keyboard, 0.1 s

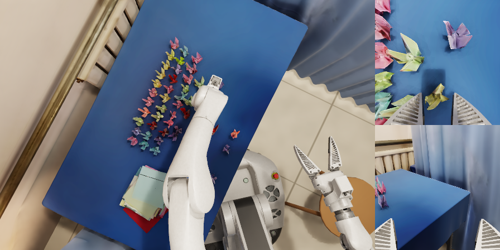R 447 1058 -15, -22 38 90, 97 0 24, 119. L 63 1213 156, 1 99 11, 92 4 -39, 42. Camera 1269, -1 100 5, 100 1 0

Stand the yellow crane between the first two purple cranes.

-
